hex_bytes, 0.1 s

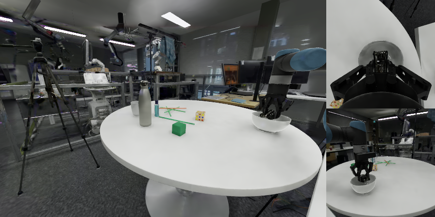R 564 180 575, 0 100 1, 30 1 -95, 40. Camera 270, 0 26 97, 100 -1 0

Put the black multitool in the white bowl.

80080082B800800800FF1
